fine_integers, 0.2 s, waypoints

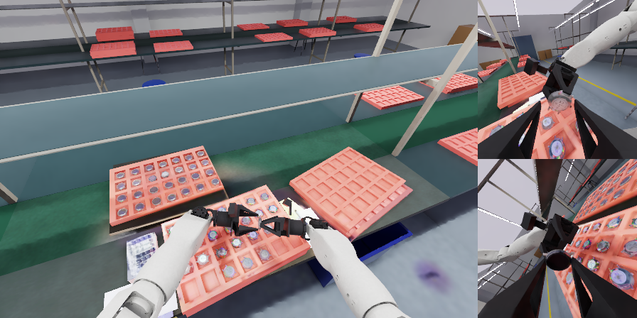R 586 -42 221, 7 100 6, 57 0 -82, 42. L 592 -13 227, -7 -100 -5, -98 8 -16, 56. Base. Camera 157 60 948, 74 -1 -68, -1 -100 1
58593,-4179,22065,-14858,-4067,-5451,4232,59212,-1294,22682,11062,-13955,12446,5566,0,0,0

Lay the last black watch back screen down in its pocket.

58591,-4176,22068,-14841,-4071,-5442,3114,59056,-2312,22625,11042,-13946,12434,5770,0,1,1
